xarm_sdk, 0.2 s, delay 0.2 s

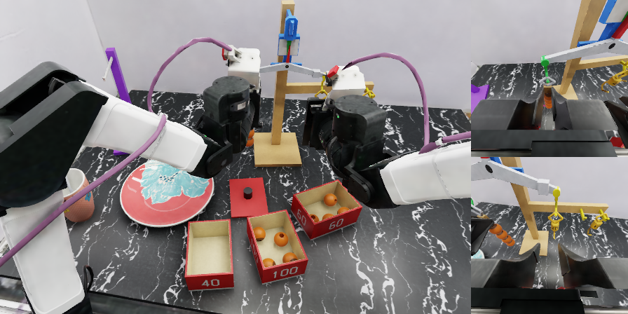R 439 -71 165, 98 18 -10, 19 -98 1, 42. L 461 86 187, 100 -3 -4, -3 -100 0, 15. Camera -106 12 552, 72 13 -68, 16 -99 -2
right.set_servo_cartesian([438.6, -71.2, 165.1, 172.6, -84.0, 18.2])
right.set_gripper_position(400)
left.set_servo_cartesian([461.2, 85.8, 186.6, 176.0, -87.6, 2.4])
left.set_gripper_position(142)

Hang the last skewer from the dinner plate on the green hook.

right.set_servo_cartesian([438.6, -71.2, 165.1, 172.8, -84.0, 18.0])
right.set_gripper_position(398)
left.set_servo_cartesian([461.2, 85.8, 183.8, 186.0, -87.0, -7.6])
left.set_gripper_position(0)
